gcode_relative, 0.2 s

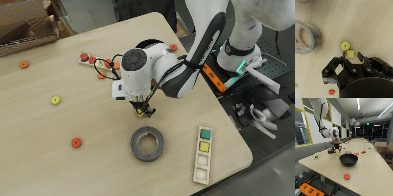R 527 113 24, -3 0 -100, -43 90 1, 52. Camera 627 436 795, -17 -43 -89, -93 38 0

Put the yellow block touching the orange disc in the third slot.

G91 G1 X0.0 Y0.0 Z-0.9 A0.0 B0.0 C0.0 S52.2
